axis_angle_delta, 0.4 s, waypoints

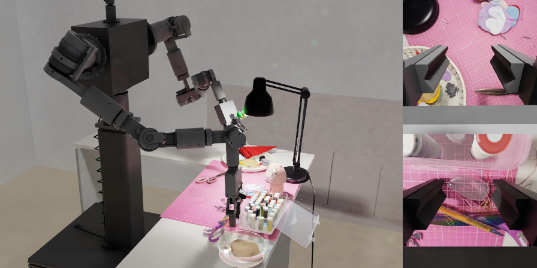R 532 -195 16, 7 -3 -100, 1 -100 3, 52. L 432 230 153, 48 -24 -84, -45 -90 0, 49. Camera 931 -1680 922, -32 88 -34, 94 34 0

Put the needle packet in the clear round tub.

right position: -0.1 0.0 -0.4; rotation: -0.67 0.38 0.64 0.3; gripper: 5.3
left position: -0.2 0.2 -0.2; rotation: 0.69 0.65 0.32 0.3; gripper: 5.0
